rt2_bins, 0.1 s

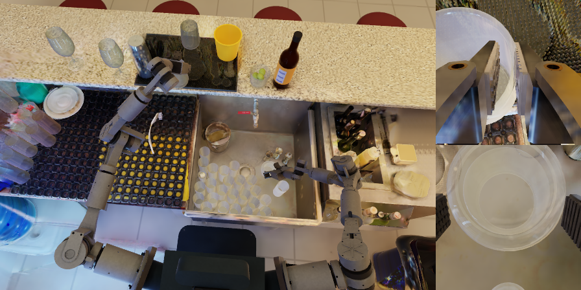R 524 -299 93, 38 19 -91, 43 -90 -1, 78. L 726 181 728, 61 -10 -78, -16 -99 0, 11. Camera 20 -3 1602, 39 2 -92, 7 -100 1

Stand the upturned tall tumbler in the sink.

0 128 128 128 128 128 128 0 128 128 131 128 128 128 255
